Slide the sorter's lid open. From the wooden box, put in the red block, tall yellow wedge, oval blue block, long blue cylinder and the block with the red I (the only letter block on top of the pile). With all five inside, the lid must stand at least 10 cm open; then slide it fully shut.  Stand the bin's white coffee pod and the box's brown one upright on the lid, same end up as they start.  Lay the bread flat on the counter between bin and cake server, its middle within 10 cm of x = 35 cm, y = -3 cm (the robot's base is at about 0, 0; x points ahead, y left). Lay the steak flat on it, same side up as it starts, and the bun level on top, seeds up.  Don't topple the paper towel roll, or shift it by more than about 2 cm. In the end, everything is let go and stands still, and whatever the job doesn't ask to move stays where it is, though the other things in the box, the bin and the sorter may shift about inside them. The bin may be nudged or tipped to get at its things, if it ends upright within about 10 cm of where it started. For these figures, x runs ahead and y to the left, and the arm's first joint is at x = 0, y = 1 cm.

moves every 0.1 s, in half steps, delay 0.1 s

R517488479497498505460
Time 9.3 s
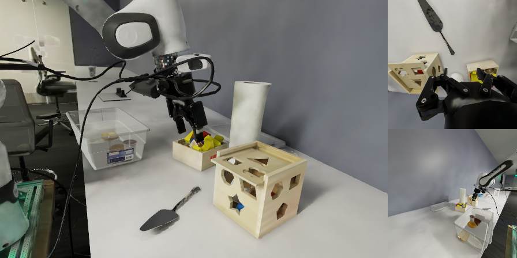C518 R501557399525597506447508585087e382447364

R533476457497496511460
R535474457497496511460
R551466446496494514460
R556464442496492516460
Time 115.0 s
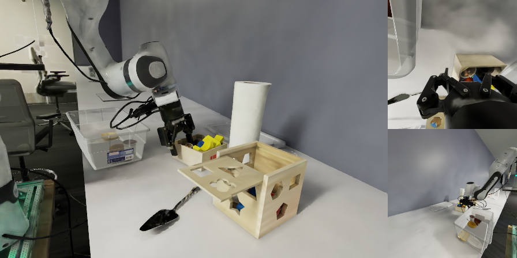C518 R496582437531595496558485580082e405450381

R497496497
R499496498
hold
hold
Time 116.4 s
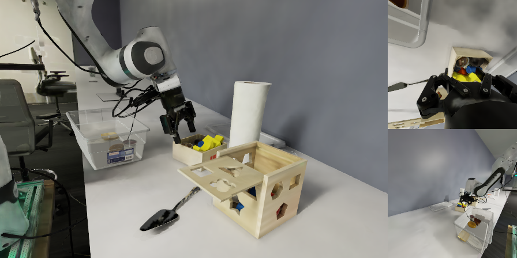C518 R498570437535594497549484586082e398448377

R504480515477450507500
R504484515477450507500
R506486515477450507500
R506486513475450507500
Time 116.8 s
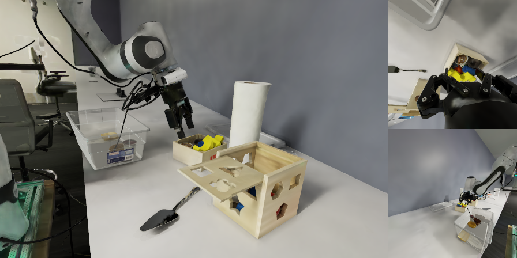C518 R499568438535594496530492595082e397448377

R508486512475450507500
R510486514475448507500
R510488514475448507500
R512490513474448505500
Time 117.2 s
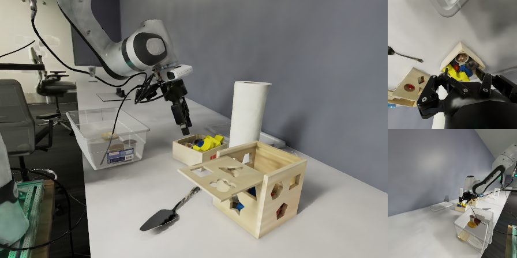C518 R500566439536593495503504600082e397448377

R512492513474448505500
R512492513474448505500
R514492513474448505500
R515494515474448505500
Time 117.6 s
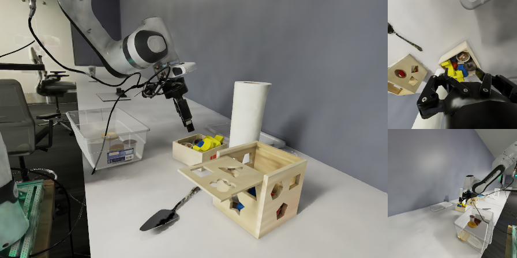C518 R500564439536593494479514597082e397448377

R517494514474448505500
R517494514474446505500
R517496514474452505500
R515498515476456505500
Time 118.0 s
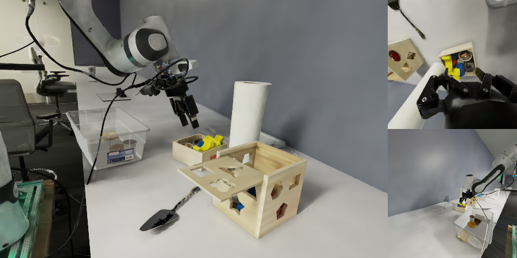C518 R501563440538592494456523587082e397448377

R512500513482470503500
R510502512487480504500
R509504510491488505500
R509504510493492504500
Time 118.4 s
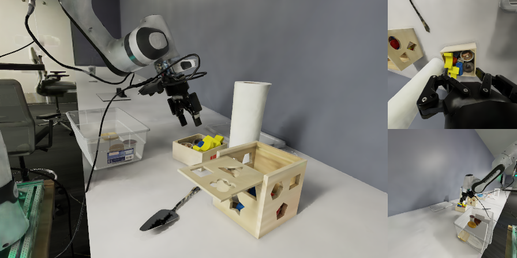C518 R502562440539592494445528579082e397448377

R509504510493494504500
R510504512493494504500
R508504512495496504500
R507504510
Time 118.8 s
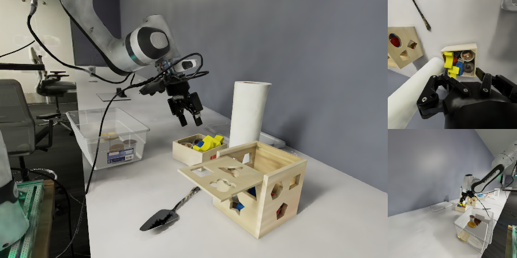C518 R502562441538592493443530576082e398448377

R504504505
hold
hold
R496498499
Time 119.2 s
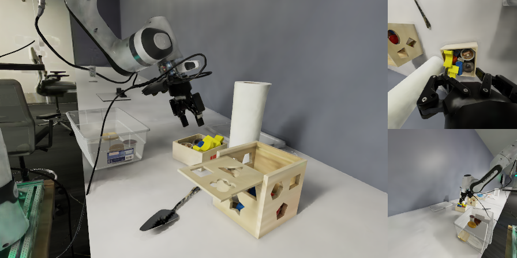C518 R503563442537592492442530575082e400448379

R496498499
R496498499
R496498499
R496498499
R496496499
